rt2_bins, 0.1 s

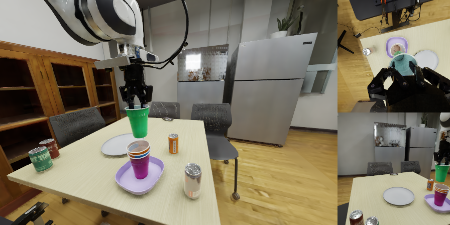R 466 -81 286, -2 -1 -100, 20 98 -2, 54. Camera 101 -292 388, 94 22 -27, 22 -97 -3

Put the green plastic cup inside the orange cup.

0 127 128 125 128 128 128 97
